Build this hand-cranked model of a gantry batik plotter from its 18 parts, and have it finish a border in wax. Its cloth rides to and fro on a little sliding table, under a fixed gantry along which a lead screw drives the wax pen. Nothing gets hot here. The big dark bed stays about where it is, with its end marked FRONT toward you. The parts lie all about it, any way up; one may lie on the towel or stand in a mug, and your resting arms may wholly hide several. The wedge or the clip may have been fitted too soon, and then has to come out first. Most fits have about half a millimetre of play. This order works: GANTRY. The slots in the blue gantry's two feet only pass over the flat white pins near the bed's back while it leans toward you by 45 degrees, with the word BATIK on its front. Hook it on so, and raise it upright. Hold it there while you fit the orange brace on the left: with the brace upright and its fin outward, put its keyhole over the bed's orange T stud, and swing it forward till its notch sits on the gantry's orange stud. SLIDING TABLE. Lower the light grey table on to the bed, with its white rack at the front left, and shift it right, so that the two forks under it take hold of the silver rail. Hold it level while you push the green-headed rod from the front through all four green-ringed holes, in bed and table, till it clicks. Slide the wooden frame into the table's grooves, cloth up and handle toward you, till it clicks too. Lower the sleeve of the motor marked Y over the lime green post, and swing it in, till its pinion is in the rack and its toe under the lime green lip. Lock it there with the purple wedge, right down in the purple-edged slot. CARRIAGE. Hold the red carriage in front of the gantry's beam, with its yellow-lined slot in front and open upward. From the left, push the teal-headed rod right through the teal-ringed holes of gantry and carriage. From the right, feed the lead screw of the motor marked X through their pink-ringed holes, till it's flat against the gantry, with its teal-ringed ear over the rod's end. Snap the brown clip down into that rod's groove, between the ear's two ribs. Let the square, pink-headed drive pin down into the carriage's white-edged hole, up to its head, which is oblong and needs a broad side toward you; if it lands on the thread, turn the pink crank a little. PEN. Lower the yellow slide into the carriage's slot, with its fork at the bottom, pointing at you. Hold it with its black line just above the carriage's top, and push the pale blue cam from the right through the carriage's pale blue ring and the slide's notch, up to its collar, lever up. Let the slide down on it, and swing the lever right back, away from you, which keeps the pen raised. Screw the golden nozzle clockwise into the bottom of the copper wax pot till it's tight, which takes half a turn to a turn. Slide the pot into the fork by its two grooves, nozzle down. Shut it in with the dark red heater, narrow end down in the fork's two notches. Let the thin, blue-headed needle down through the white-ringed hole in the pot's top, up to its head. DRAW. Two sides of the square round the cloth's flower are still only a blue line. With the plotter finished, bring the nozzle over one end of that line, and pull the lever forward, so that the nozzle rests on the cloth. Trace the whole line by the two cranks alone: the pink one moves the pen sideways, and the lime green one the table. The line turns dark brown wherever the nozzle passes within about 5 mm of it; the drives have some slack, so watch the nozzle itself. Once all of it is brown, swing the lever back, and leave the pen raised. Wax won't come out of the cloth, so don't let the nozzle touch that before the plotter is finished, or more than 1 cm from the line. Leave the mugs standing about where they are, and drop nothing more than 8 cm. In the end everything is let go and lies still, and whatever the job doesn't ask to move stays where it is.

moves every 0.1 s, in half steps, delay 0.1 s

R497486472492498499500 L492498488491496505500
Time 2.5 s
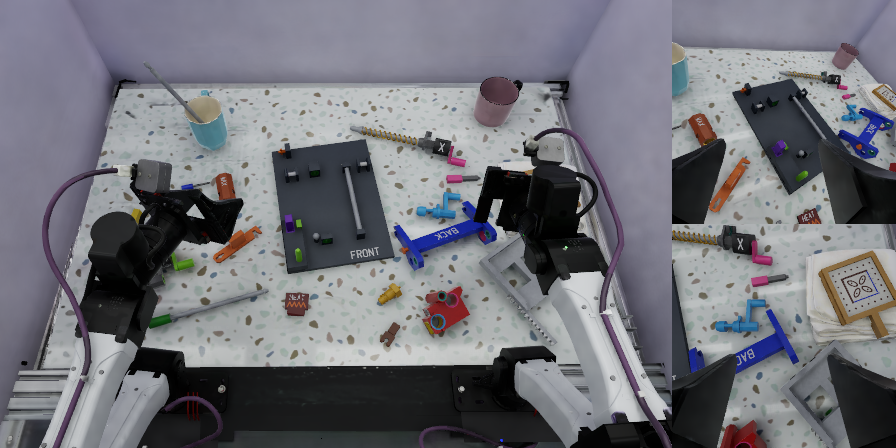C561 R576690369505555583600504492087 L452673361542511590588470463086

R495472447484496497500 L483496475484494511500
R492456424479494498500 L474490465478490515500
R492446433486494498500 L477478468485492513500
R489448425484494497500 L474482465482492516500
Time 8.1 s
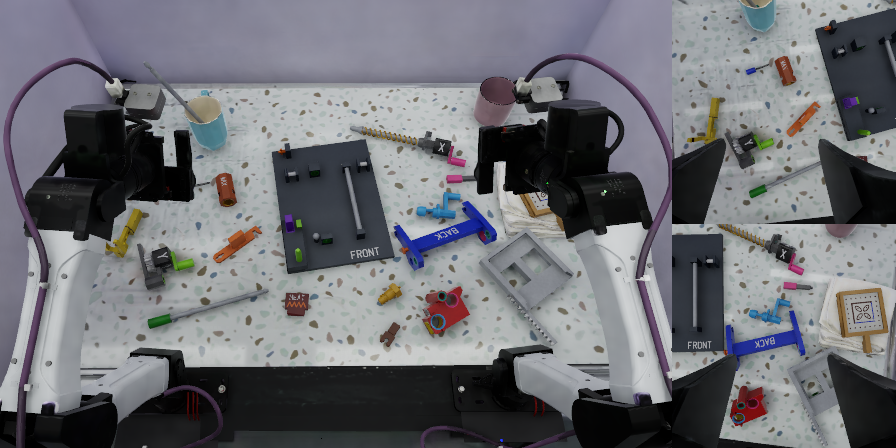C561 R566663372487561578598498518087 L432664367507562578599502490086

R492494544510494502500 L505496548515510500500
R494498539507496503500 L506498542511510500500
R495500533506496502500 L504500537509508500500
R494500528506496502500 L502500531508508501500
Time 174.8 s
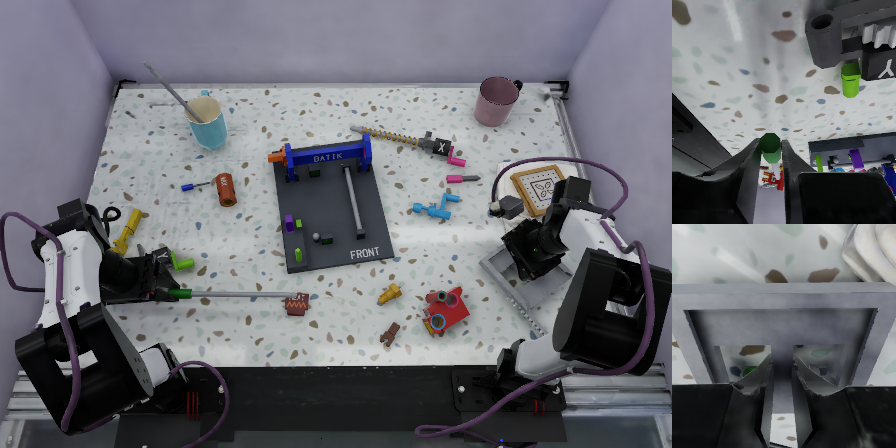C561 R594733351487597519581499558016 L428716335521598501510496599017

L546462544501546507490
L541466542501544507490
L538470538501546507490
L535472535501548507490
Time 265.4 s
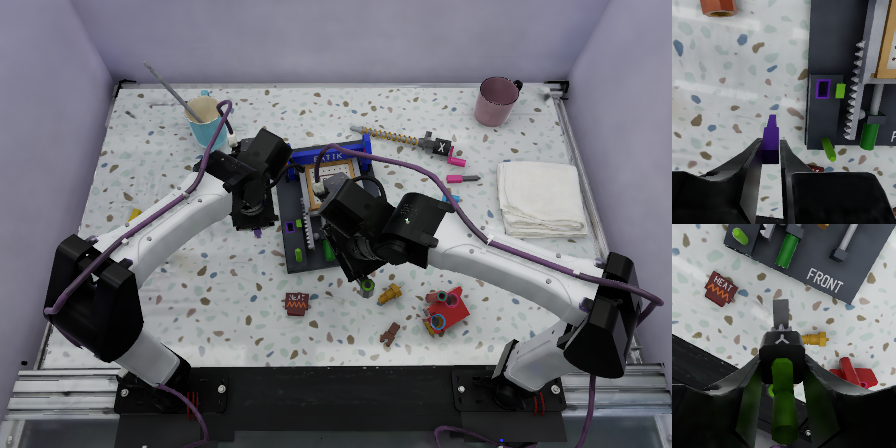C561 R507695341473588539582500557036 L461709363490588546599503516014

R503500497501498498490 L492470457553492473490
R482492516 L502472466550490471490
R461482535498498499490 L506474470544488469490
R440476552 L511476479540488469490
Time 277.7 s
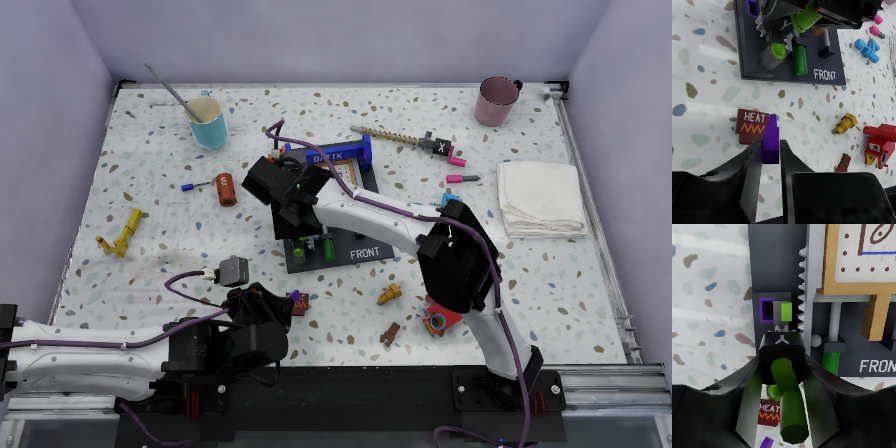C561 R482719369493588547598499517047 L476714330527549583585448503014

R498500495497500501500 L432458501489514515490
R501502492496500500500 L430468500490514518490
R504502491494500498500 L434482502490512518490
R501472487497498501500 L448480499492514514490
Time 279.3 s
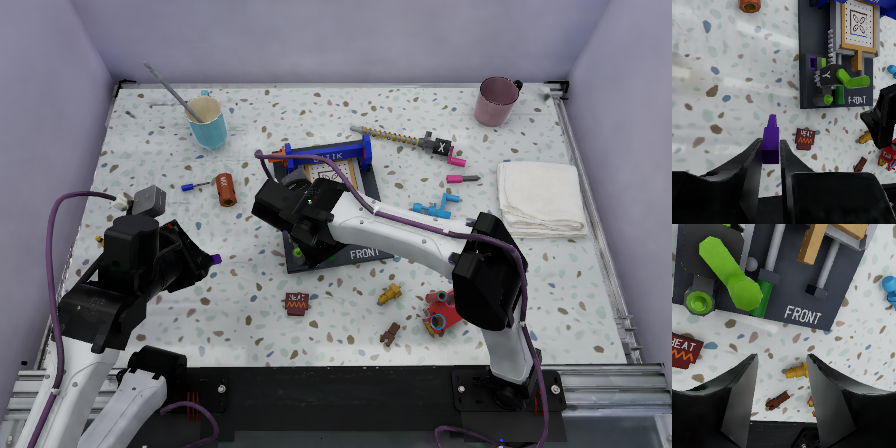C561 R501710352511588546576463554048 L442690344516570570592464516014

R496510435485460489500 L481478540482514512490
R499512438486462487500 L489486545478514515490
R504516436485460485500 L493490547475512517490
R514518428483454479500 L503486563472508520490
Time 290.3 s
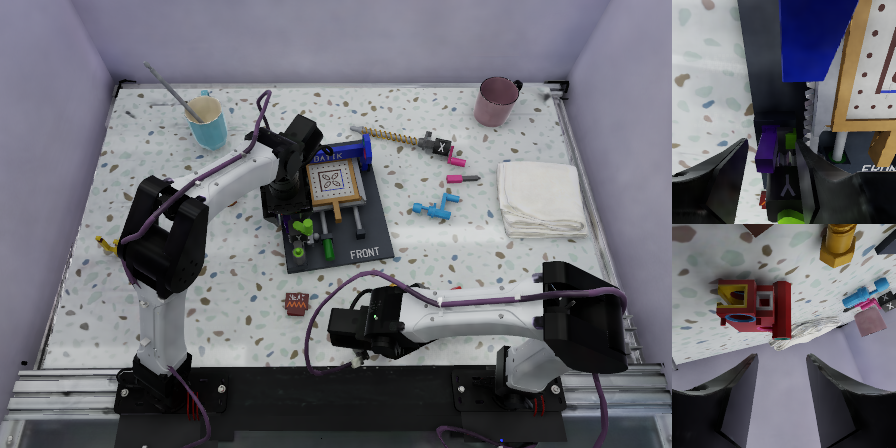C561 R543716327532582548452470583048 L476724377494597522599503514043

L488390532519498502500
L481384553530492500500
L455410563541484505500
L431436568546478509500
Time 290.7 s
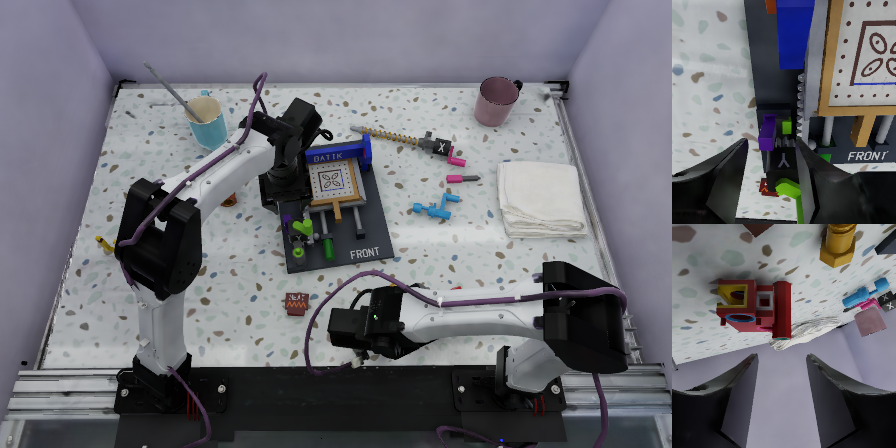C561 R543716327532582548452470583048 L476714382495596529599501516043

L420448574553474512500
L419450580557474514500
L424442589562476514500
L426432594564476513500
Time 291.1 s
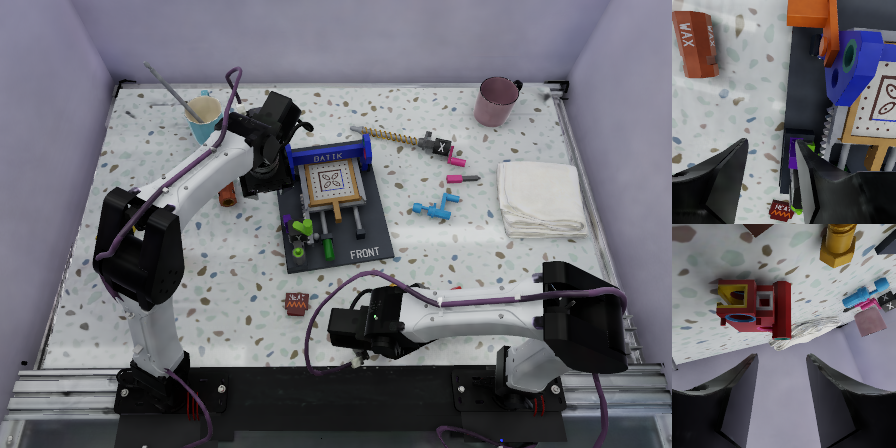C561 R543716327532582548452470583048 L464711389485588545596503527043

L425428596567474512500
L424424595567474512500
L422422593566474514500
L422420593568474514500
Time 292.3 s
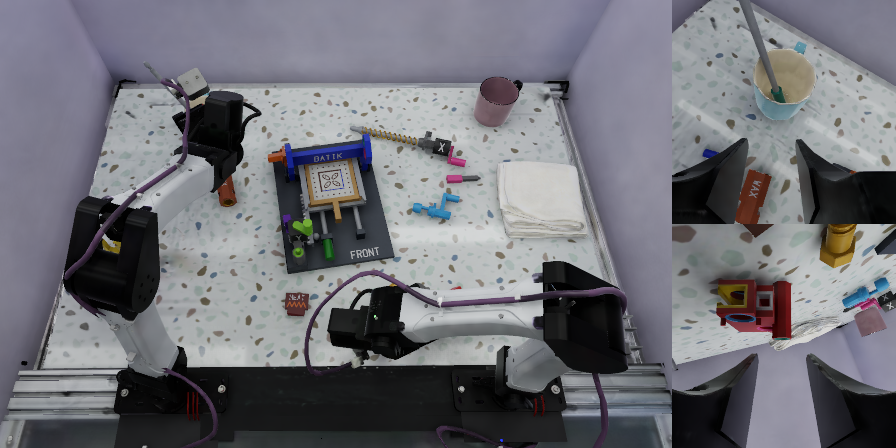C561 R543716327532582548452470583048 L432698419452536580582487555043

L429440563553474512500
L431436559553474512500
L436432557552476512500
L445432552549478508500
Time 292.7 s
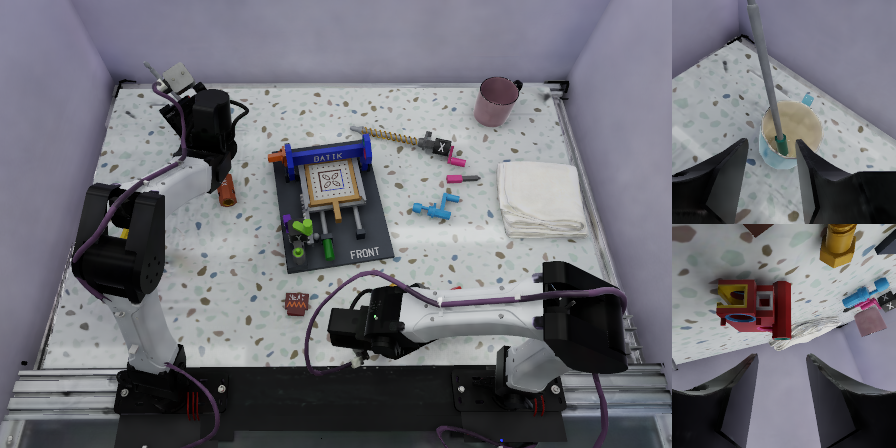C561 R543716327532582548452470583048 L423696428443518580578480560043

L454432545543482506500
L465442539535486504500
L475448533527490503500
L480460526521492502500
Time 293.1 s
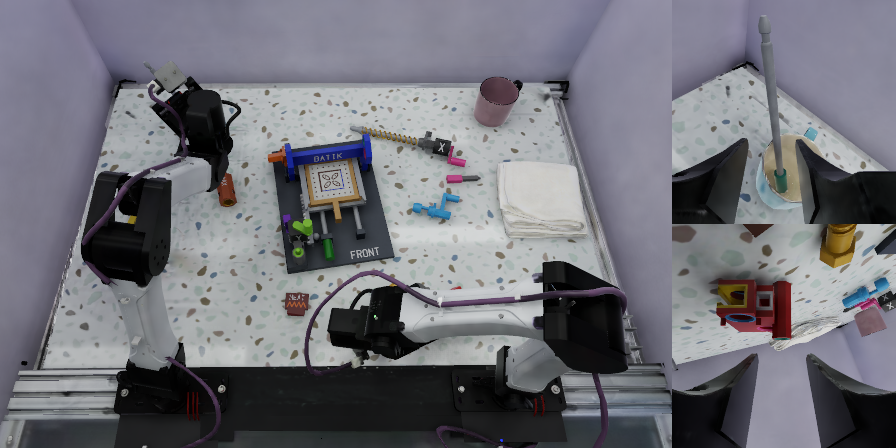C561 R543716327532582548452470583048 L419694432439509579575475561043

L482472521514494502500
L483476519513494501500
L483478519513494501500
L487478520513496501500
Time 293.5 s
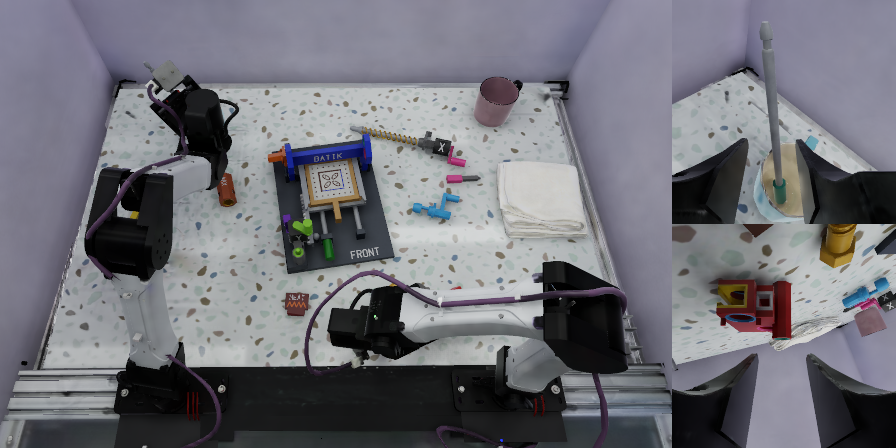C561 R543716327532582548452470583048 L417696434438509578574475562043

L487478520513496501500
L490474518513496501500
L491468516513498501500
L494462513513498501500
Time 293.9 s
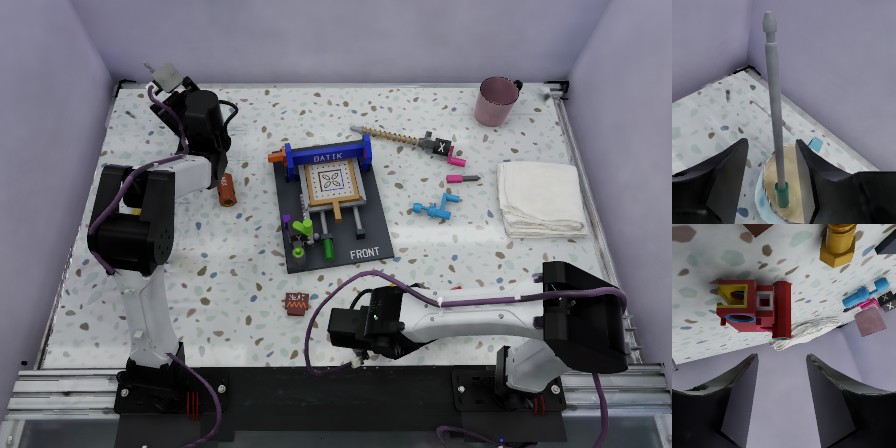C561 R543716327532582548452470583048 L417698434438509578574476563043

L494462513513498501500
L494462513513498501500
L494462513513498501500
L495466511513498501500
L498480506508498501500
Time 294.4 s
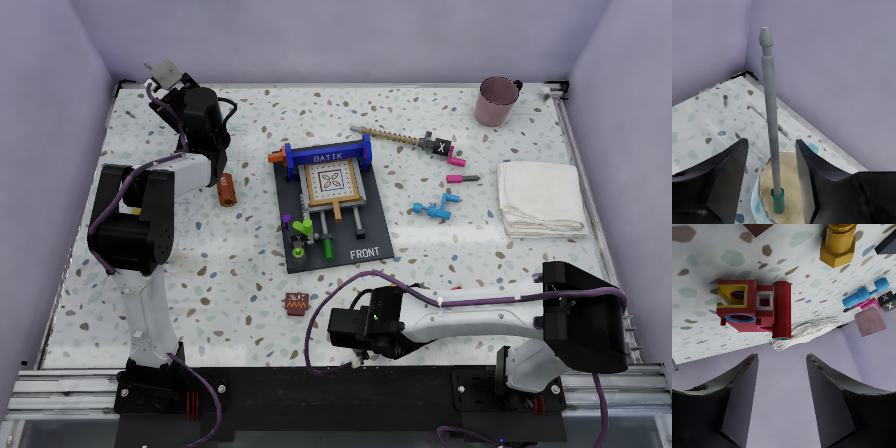C561 R543716327532582548452470583048 L416694436437506578574473562043

L497494501
hold
L498504499
L498504499
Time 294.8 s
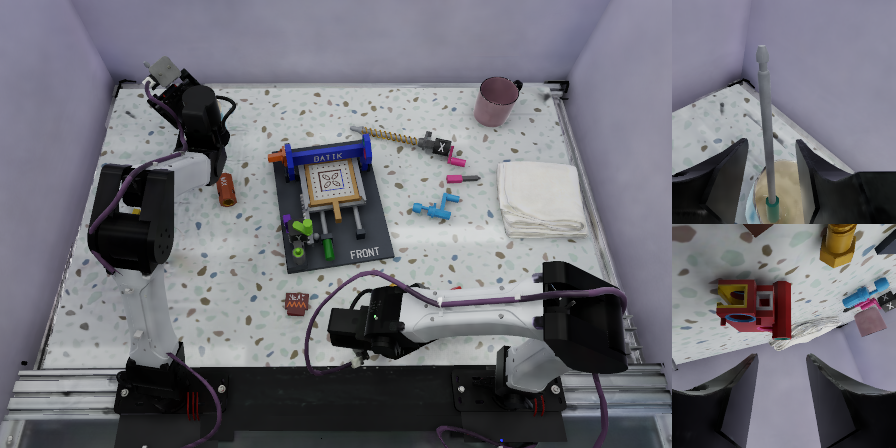C561 R543716327532582548452470583048 L416693436437504578574472561043

hold
hold
hold
R503512512502498501500 L491512511495502496492
R507522523503496503500 L482520521492502494492
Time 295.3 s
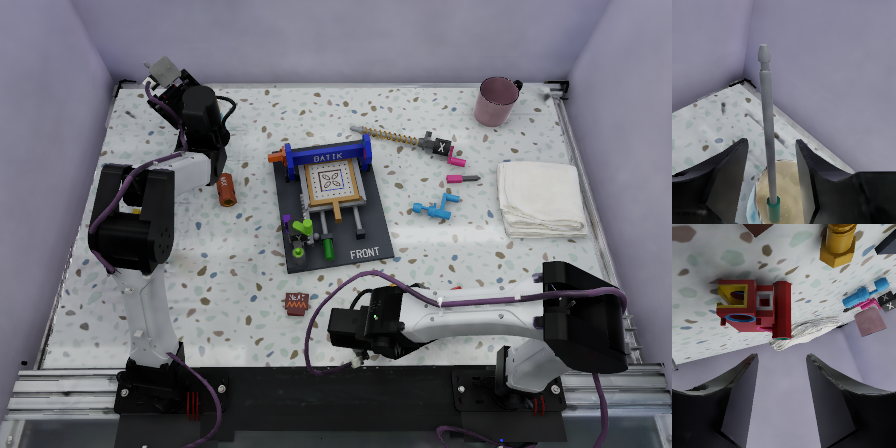C561 R543717327533581548452470583048 L416693436437504577574472562042

R506524527505494504500 L481524524490504493494
R505520528504496506500 L484530521491504496500
R500514526504496506500 L494530519491506496500
R504514521505498504500 L501528518493506497500
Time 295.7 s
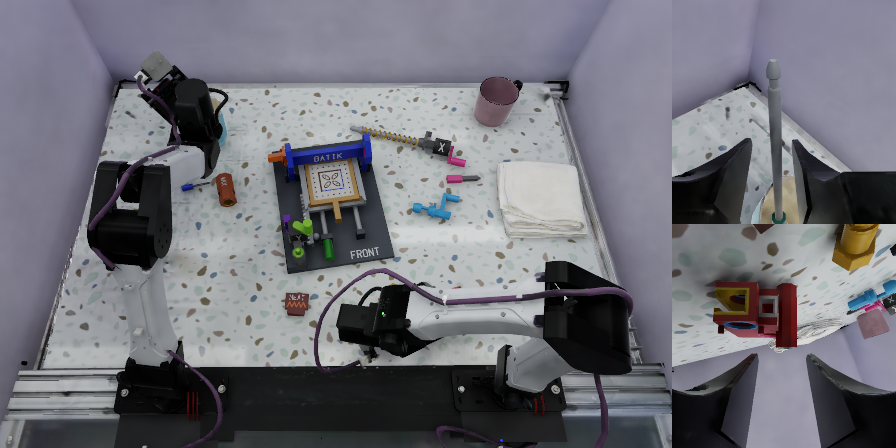C561 R547720330533581548452471583048 L411694439435506576572473564036

R503512519 L502522516494506498500
R502510516505500504500 L500516515
R502508516 L498514514
R498504514 L502506512501504498500
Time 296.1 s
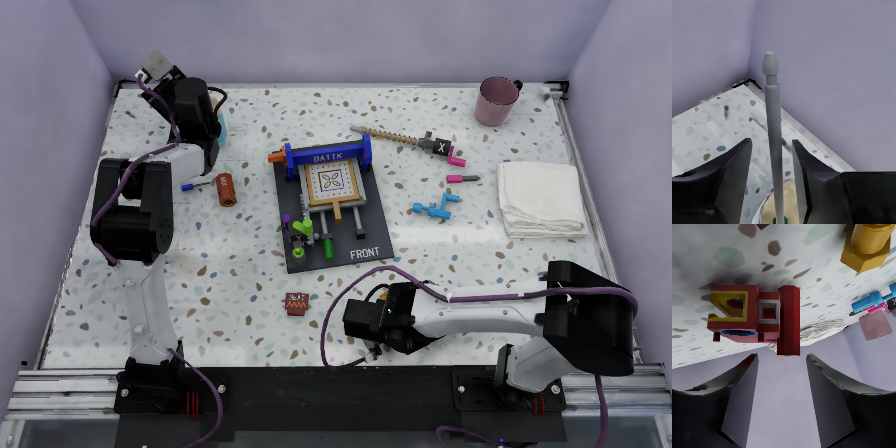C561 R549722331534581548452471583048 L410696442436507576573474564036

R494502513 L503500508503504497500
R491500511 L507498505
R490500509 L507498505503504497500
R492500509 L507498505503504497500
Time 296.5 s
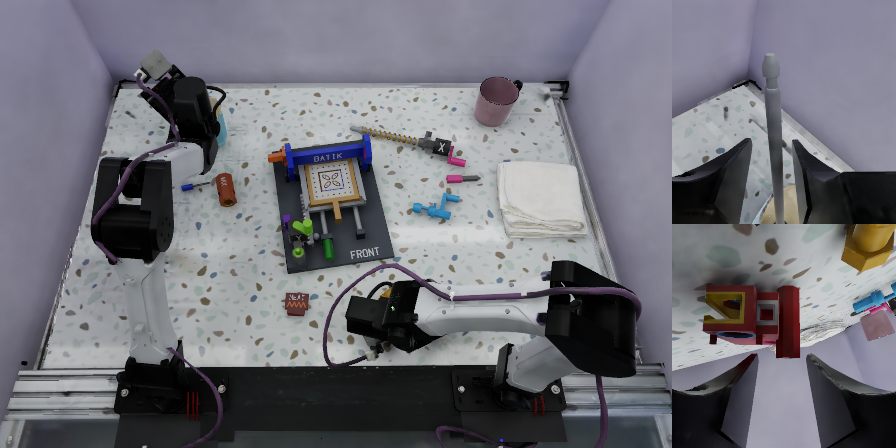C561 R550722332533581548452471583048 L410697442435507576572474564036

R492500508 L507498505503504497500
R492500508 L507498505503504497500
R496500505 L507498505503504497500
L507498505
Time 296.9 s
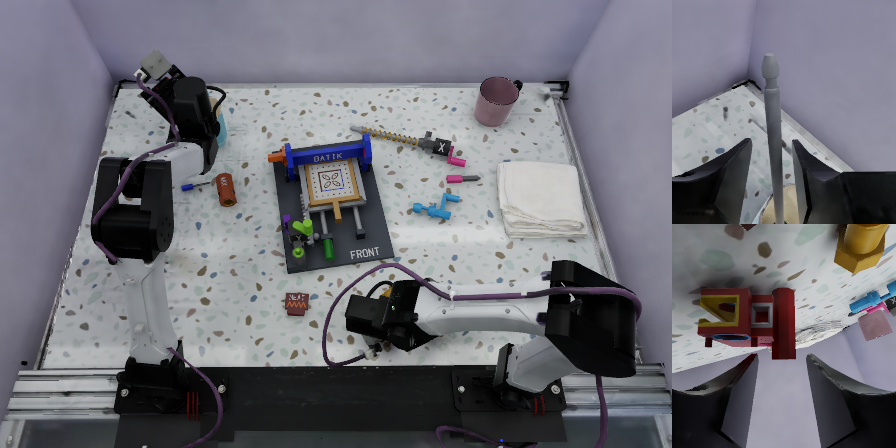C561 R549722332532581549452469582048 L410696442436507576573474564036

L505498504
L504500502
hold
hold
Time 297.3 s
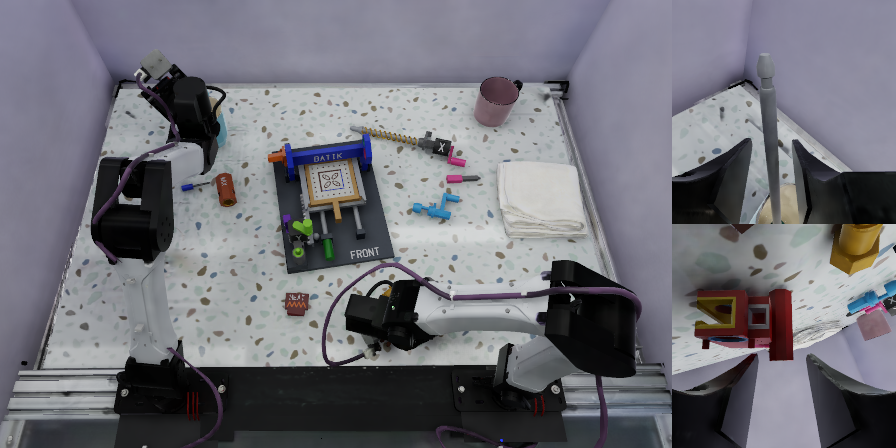C561 R549722333532581550452468582048 L410696443437507577573473562036

hold
hold
L509508495499502502500
L517516492500504504500
L522522490500506504500
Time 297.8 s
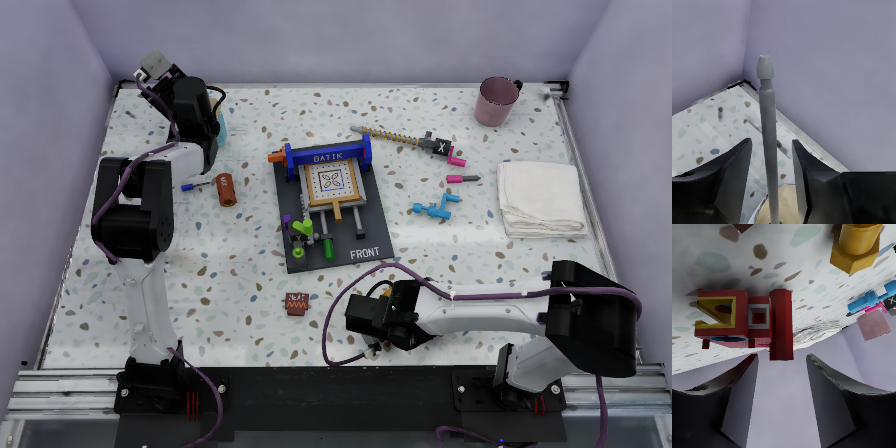C561 R549722333532581550452468582048 L411695443437505577573471562036

L517528486498506506500
L509516493496504505500
L502496501500502504500
L501492503
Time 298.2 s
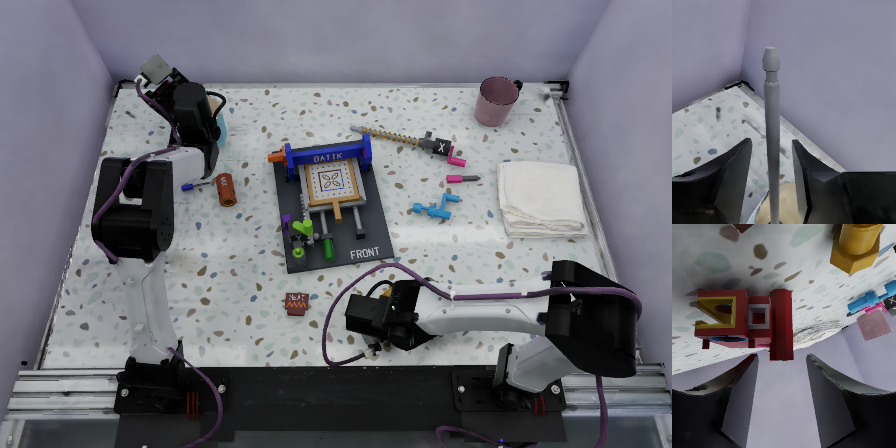C561 R549722333532581550452468582048 L411697442438504578574470561036

L502492501
L504496502
L504496502496502505500
L504498502496500505500
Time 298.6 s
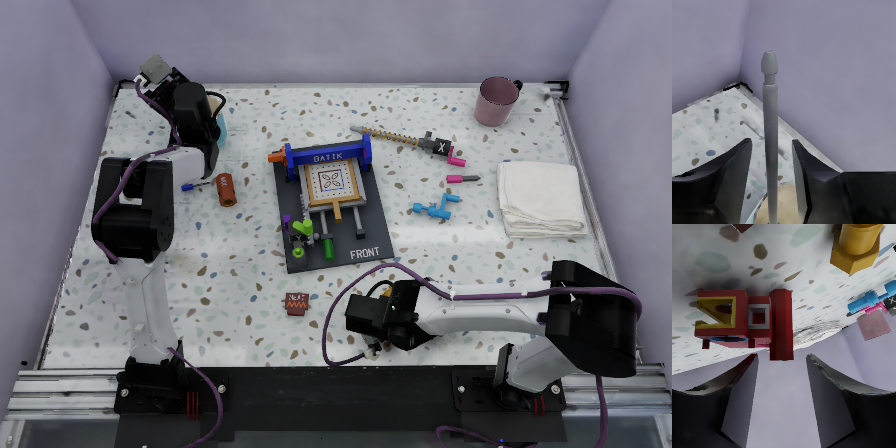C561 R549722333532581550452468582048 L411696442438504578574469560036

L504498500496500505500
L504500500496500505500
L501504498496500505500
L501506498
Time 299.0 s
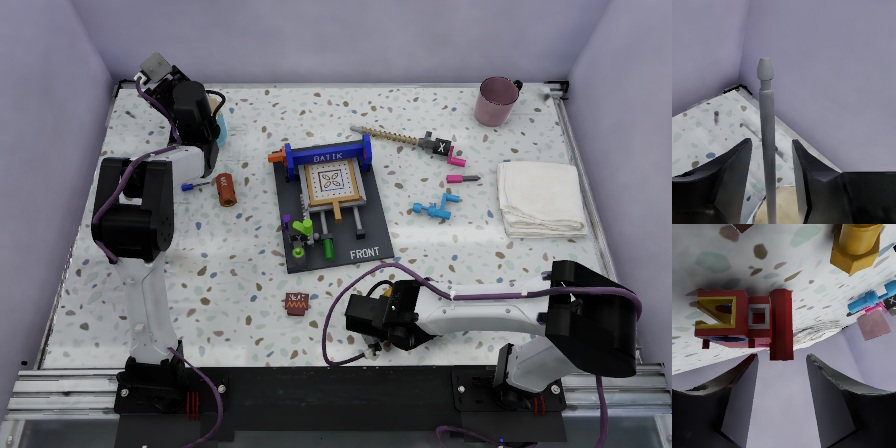C561 R549722333532581550452468582048 L411695443438503578574471560036

L503504499
L503504499
L503504499
L503502499
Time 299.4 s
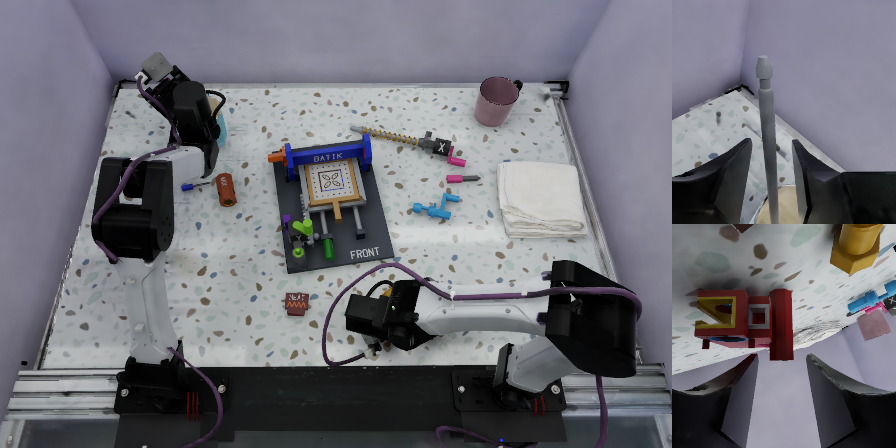C561 R549722333532581550452468582048 L411695443438503578575472560036

L503502499
R500500500499500497460 L503502499501500498464
R500500500499500497460 L503502499501500498464
R500500500499500497465 L500502500501500498476
R500500500498500499480 L500502500500500500492
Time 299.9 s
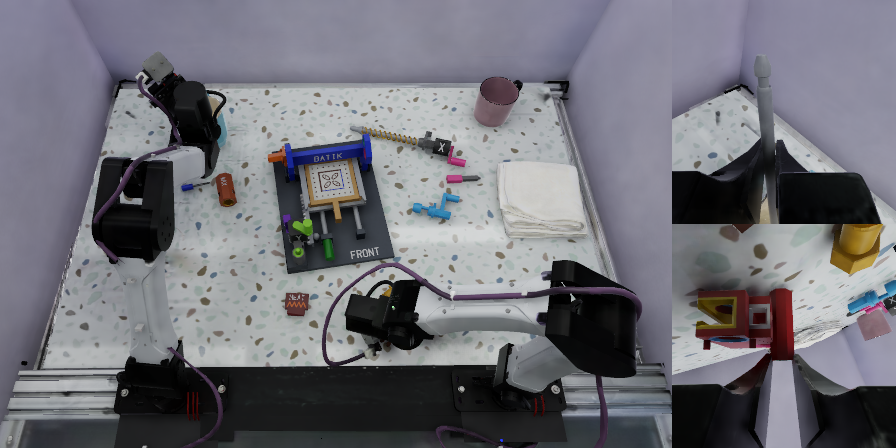C561 R549722333532581550452468582021 L411695443438503578575472560009

R500500500498500499480 L500502500500500500492
R500500500498500499480 L500502500500500500492
hold
hold
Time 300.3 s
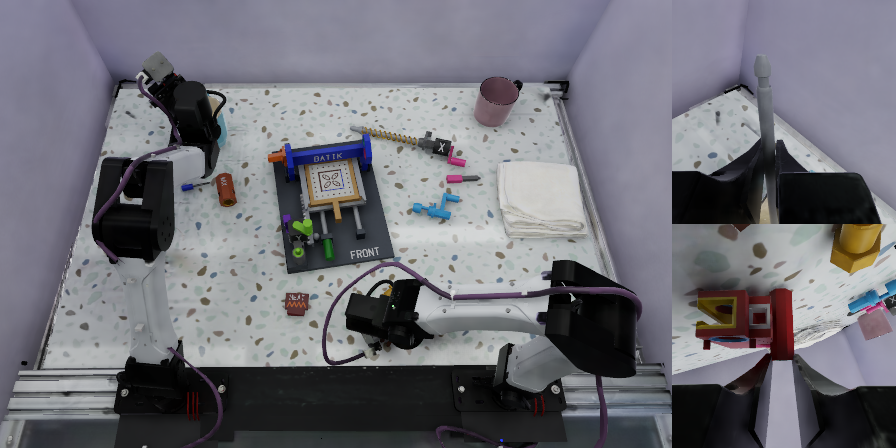C561 R549722333532581549453469582021 L411695443438503578575472560009

hold
hold
R494470499498496499490 L502470494496498498492
R490440502494492498490 L505436489494498499492
R483418523495496515490 L507412488491498500492
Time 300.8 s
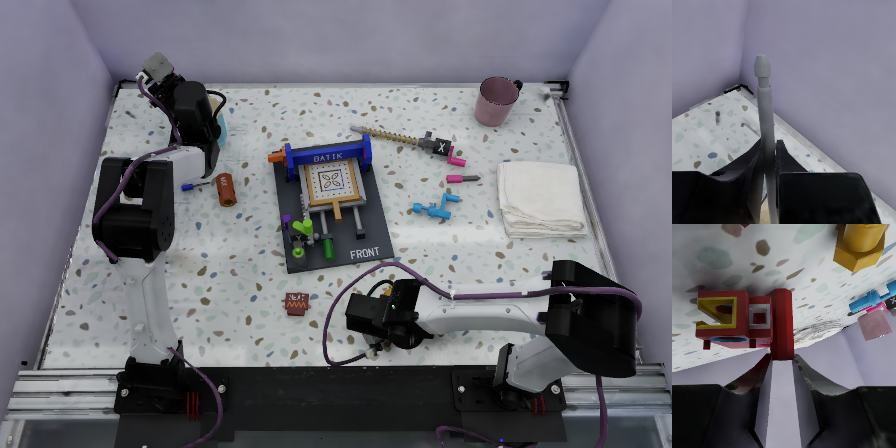C561 R548719333532581548451471582021 L412695443438505578575474561009

R479410543496500535490 L506386485493498501492
R488422558496504544490 L496360485
R488438562498502545490 L485348485506496501492
R481458553497498536490 L479366482506496501492
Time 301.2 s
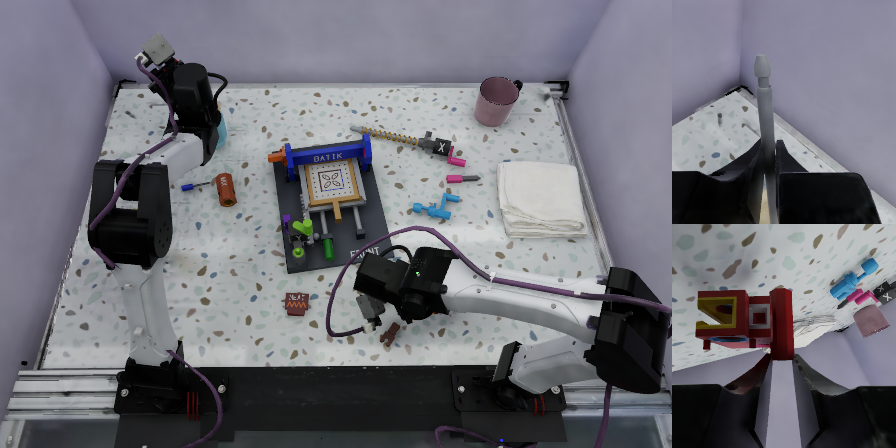C561 R549708340521586546461464585021 L413684443439508579575476561009

R471470553499496537490 L478370481506496501492
R462472558502496540490 L480374480506496502492
R459468565506498546490 L482364481507498503492
R459468554508498541490 L481380479509498504492
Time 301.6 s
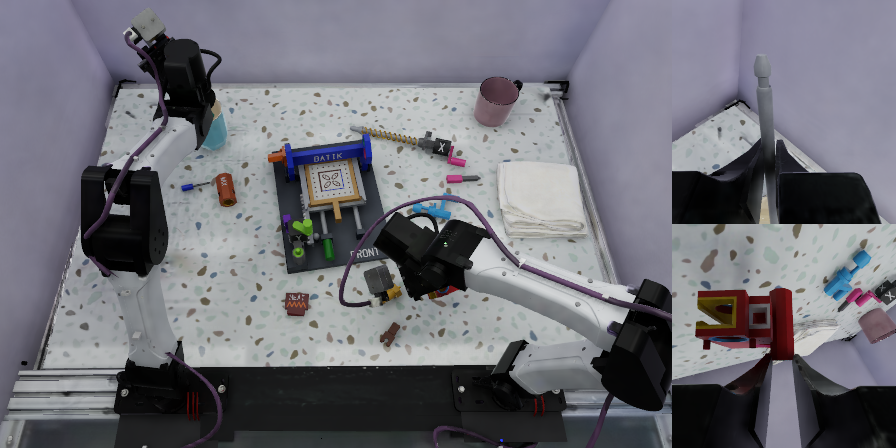C561 R550706346513590541468465588021 L413673444439507579576476561009

R454466565510500548490 L503396458508504517492
R452466580511502555490 L525416437503510532492
R455468572511502550490 L526432441502510529492
R451466583514502554490 L539436436506514537492
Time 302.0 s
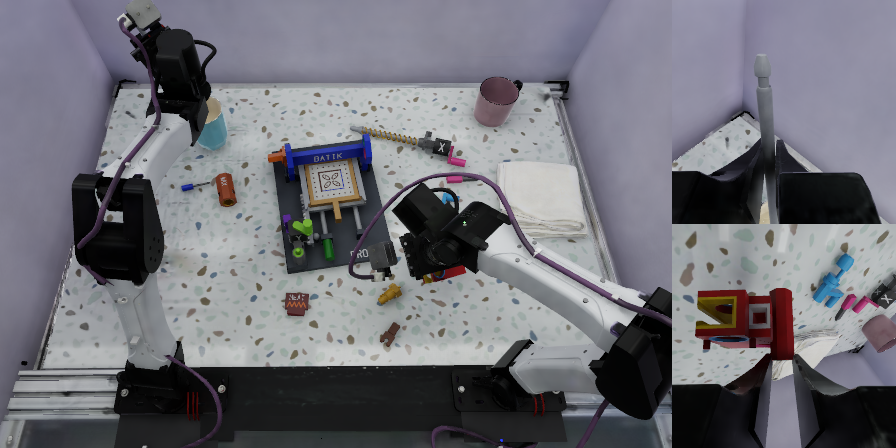C561 R551705354501592539480462590021 L415667438440503580579485560009

R444468589511500559490 L546434435510516542492
R445470576513500551490 L532442442511512535492
R450470590514504554490 L537438440512514538492
R447468592514502558490 L540434434513516541492
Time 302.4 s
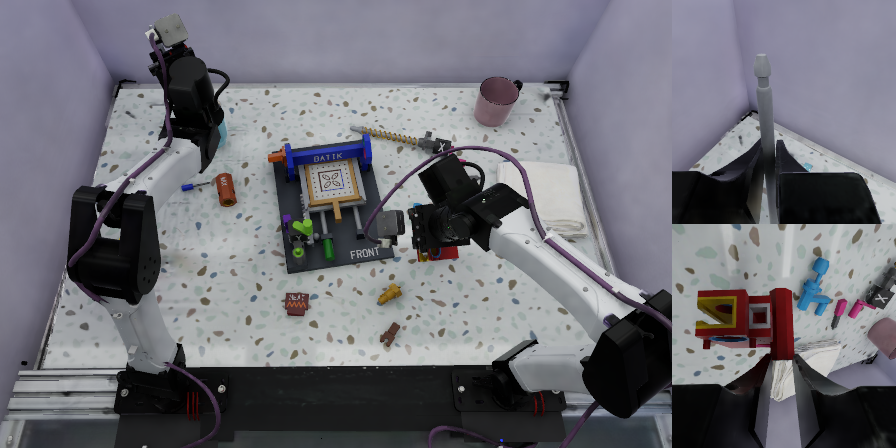C561 R550705361488591539491460591021 L422667431447496585585500553009

R447466606512506567490 L544448419508516547492
R454462620515510570490 L553450414506518551492
R450460620517508571490 L552448416507518553492
R447460621518506573490 L549454417507518553492
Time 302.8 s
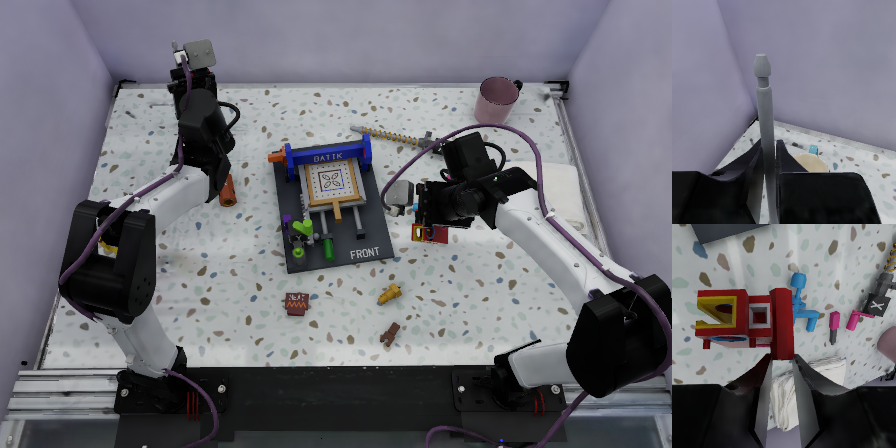C561 R550706373471588539509462592021 L430669420457489590587522544009

R449460622520506574490 L547462418506518555492
R450458624520506574490 L547464418505518554492
R452458625523506573490 L549468419505518554492
R453458628523506571490 L549470419505518553492
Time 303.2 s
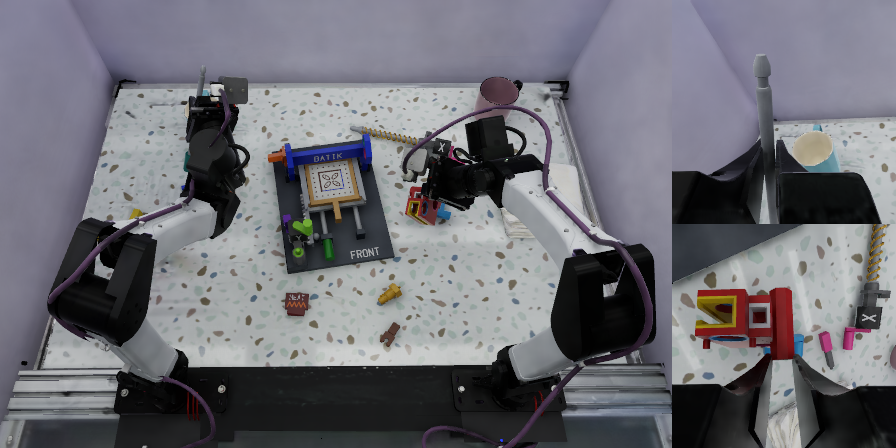C561 R549710386453578541527468591021 L439671409470484594582546534009

R459476615522506569490 L547474422504518550492
R463492604520504563490 L544480425504516550492
R467486581519502552490 L531476444505512539492
R472500569518500545490 L532480442505512539492
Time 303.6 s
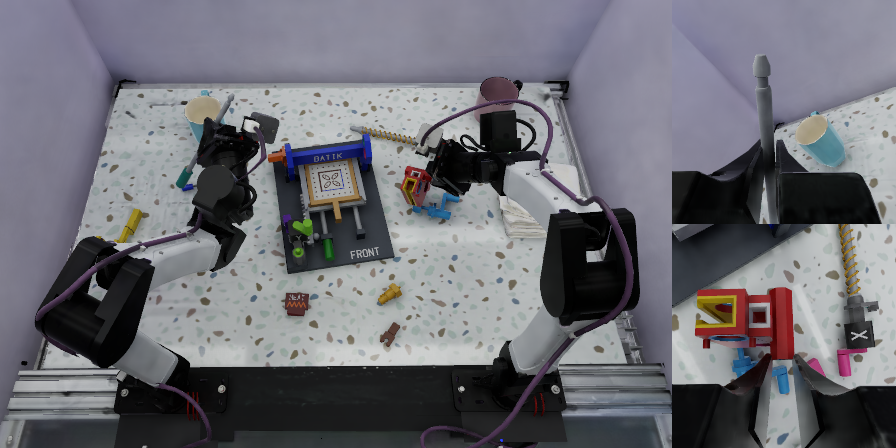C561 R549716399440566546541476588021 L447674398484482597572565524009

R478514560513500541490 L534486436503514543492
R479506548513498534490 L540496424501514548492
R481492533513498525490 L541500420498514549492
R476468520517494521490 L540502424500514550492
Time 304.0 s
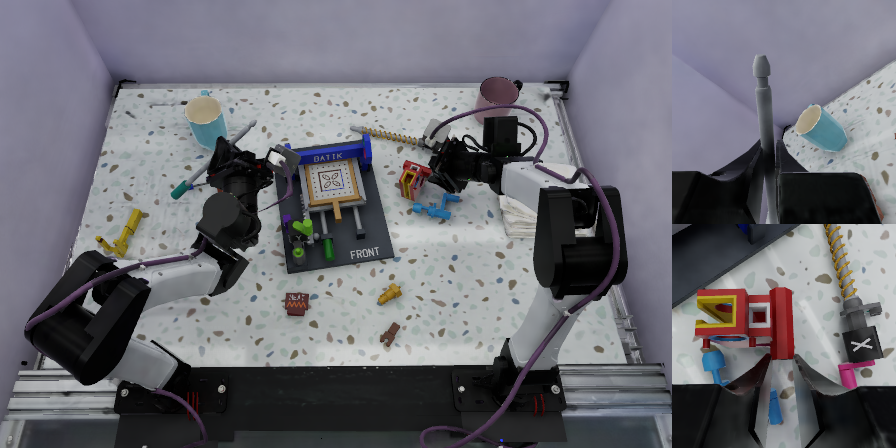C561 R550722405435559548547481586021 L454677388497484599558580515009

R474466515515494515490 L537508425497512551492
R475466513515492515490 L519502447501506538492
R475466513516492513490 L516506453500504535492
R480468511514492513490 L514510458499504532492
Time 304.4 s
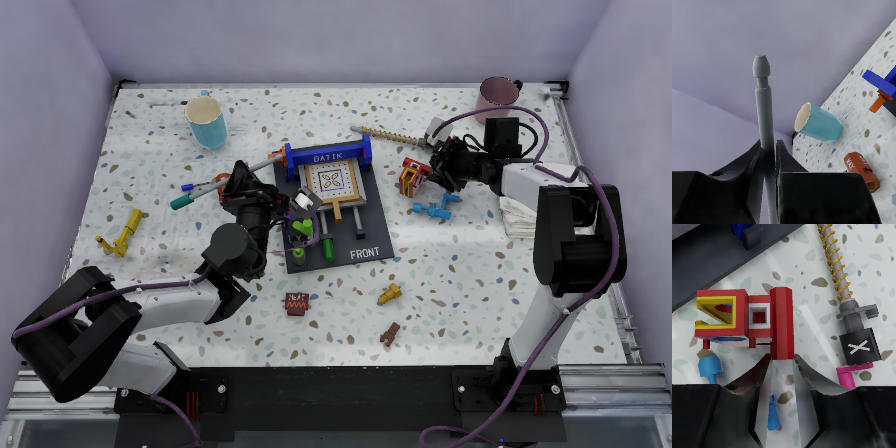C561 R549721405434556549548481586021 L461680379508487599541591509009

R484474511512494507490 L516514453496504533492
R491478511511496505490 L511504465499504523492
R494482508510498502490 L505500474501502518492
R499486506506500501490 L504504480500502515492
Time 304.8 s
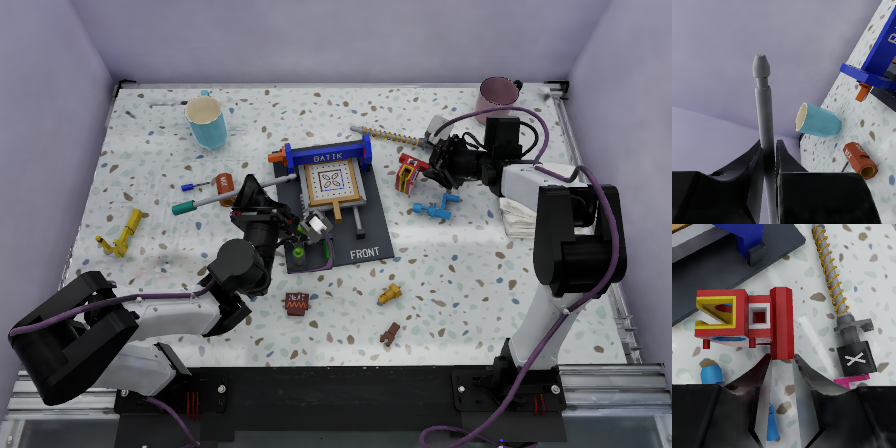C561 R547718406430552550546480586021 L465682374514490598530595506009

R503492503 L510508478501504513492
R504492502 L511504481502504512492
R504494502 L507504483502502510492
R504494502 L506502487500502509492
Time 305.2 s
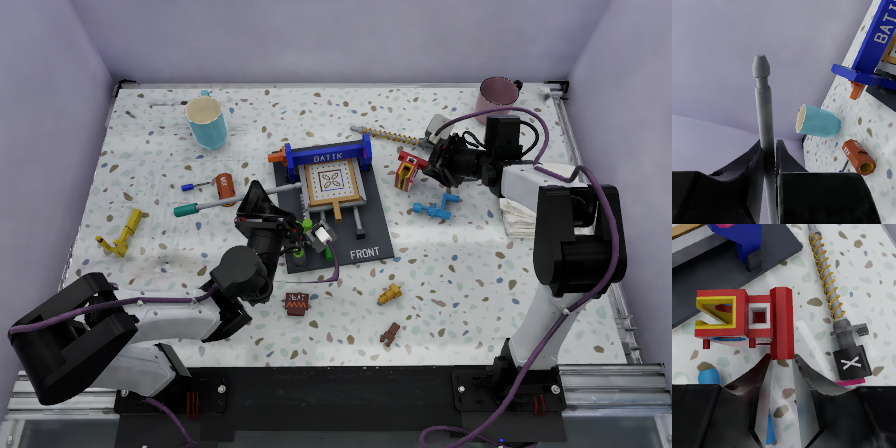C561 R547718406430551550546479586021 L468684371518491598525597504009

R504492502 L506504487501502507492
R504492502502502496490 L506504487501502507492
R502492501 L503504488501502507492
R502492501 L499502493
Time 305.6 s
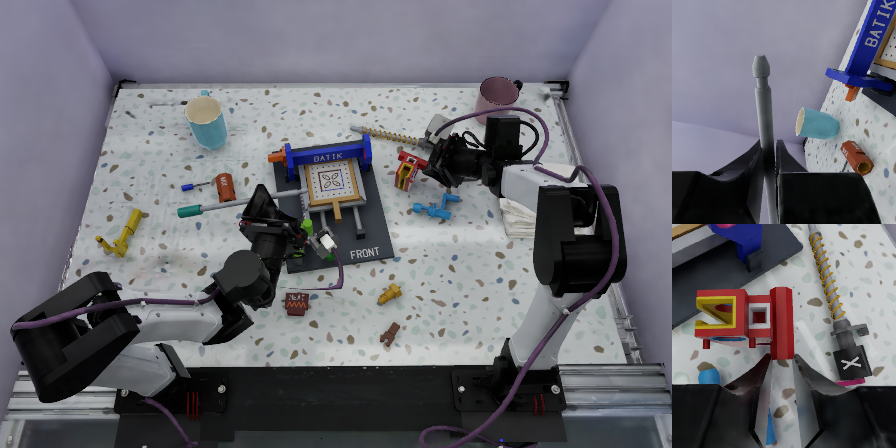C561 R547718406430551550546479586021 L471685370521492598522598503009

R506494502 L493498495
R506496502 L493496497
R506498502 L493496497
R506502502 L493496497
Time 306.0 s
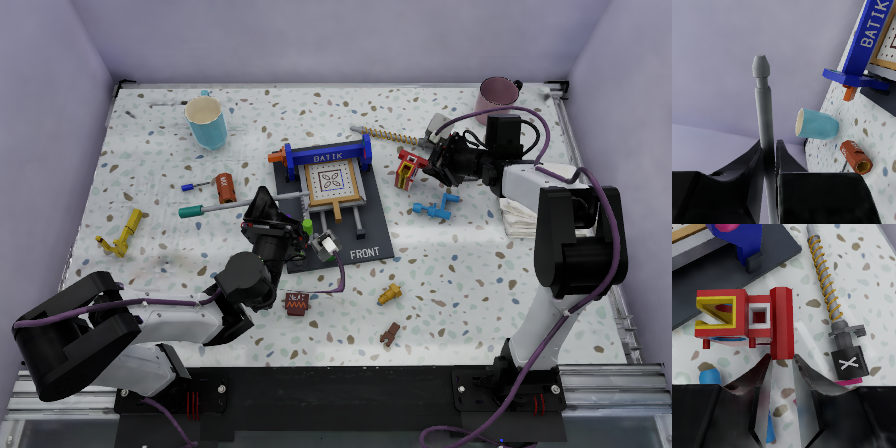C561 R547717406430551550546479586021 L471685369521493597521598503009

R503500503 L493496497
R503498503 L494496498
R501496503 L496494498
R500496504 L498494499
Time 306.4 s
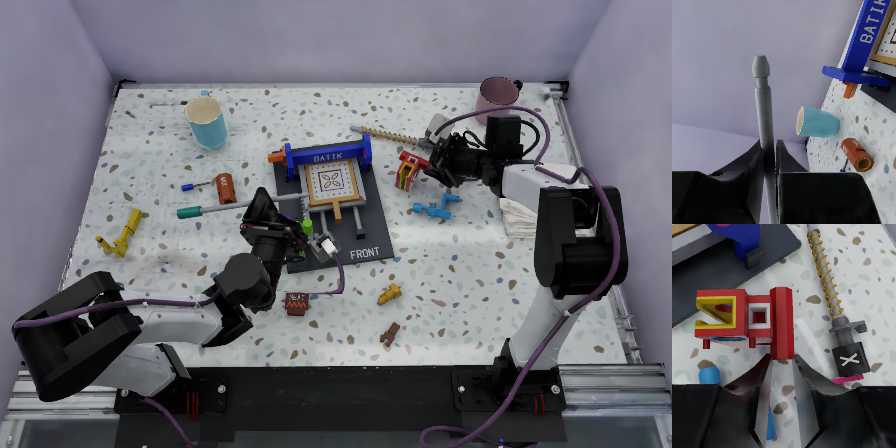C561 R547718406431552551547479586021 L470686369521493598520598503009

R498496504 L498494499
R498496504 L498496499
R498496504
R498496504
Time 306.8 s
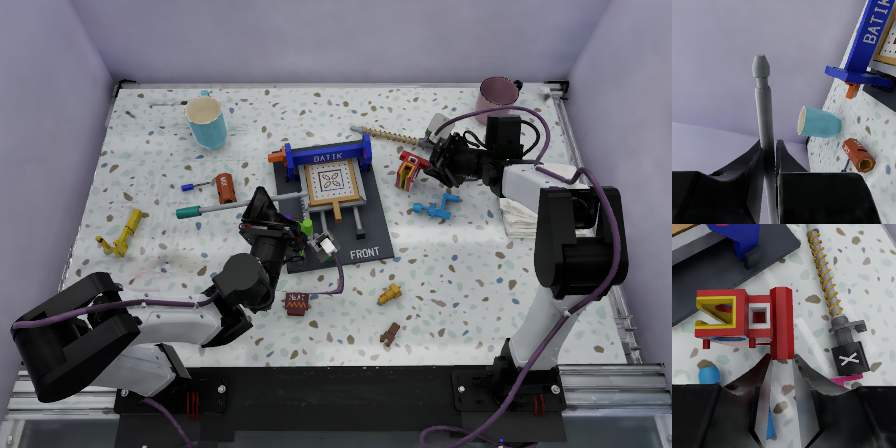C561 R547717406431552551547479586021 L470685369520492598521598504009

hold
hold
hold
hold
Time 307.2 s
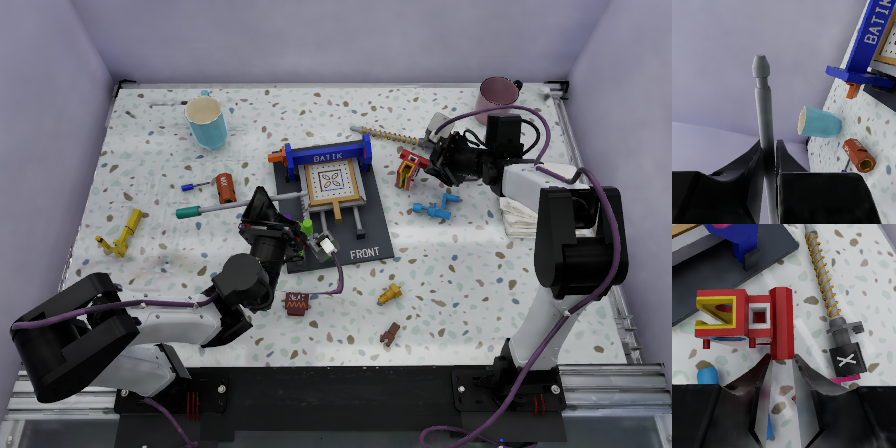C561 R547717407431551551547478586021 L470685369520492598521598504009

hold
R499508502503498499490
R501514503504496500490
R501516503504496500490
R499522502
R501530498
R500538496497498501490
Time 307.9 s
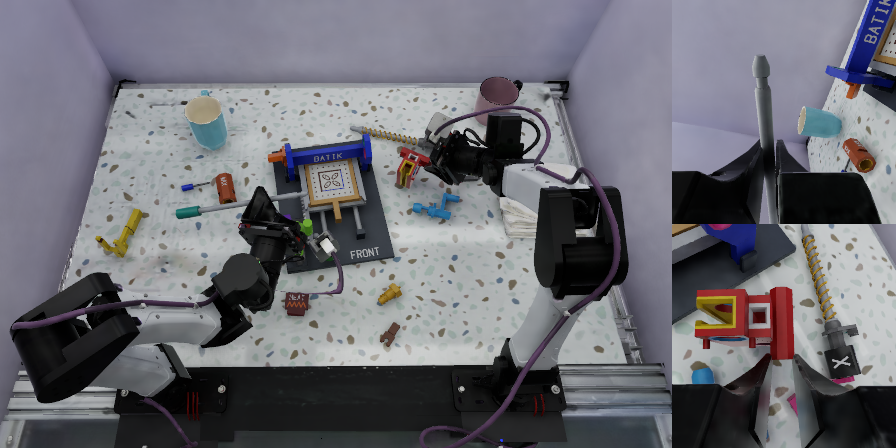C561 R547716408431550553546474585021 L470685369520492598521598504009

R501544492493498501490
R499546487490500502490
R500548485488500503490
R500544485488500503490
